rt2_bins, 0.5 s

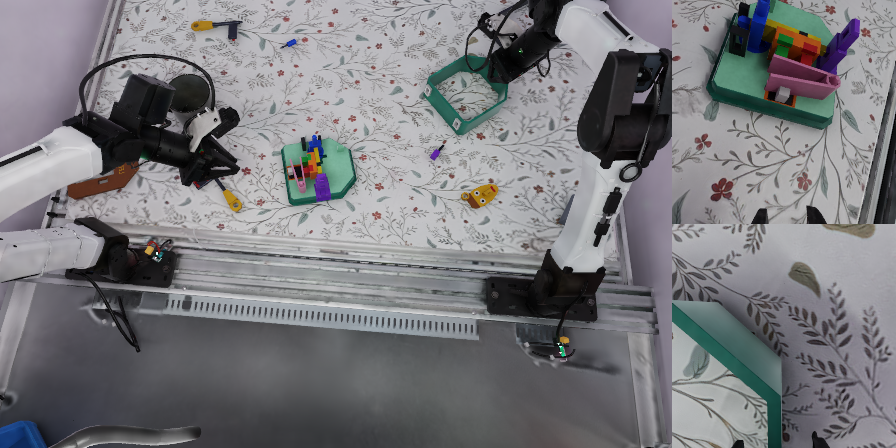R 477 -326 43, 21 16 -96, 63 -78 0, 32. L 188 198 100, 11 -73 -68, -87 -40 28, 18. Camera -154 -21 854, 31 2 -95, 8 -100 1

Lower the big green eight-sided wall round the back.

0 128 128 128 128 128 128 255 128 128 128 128 128 128 206
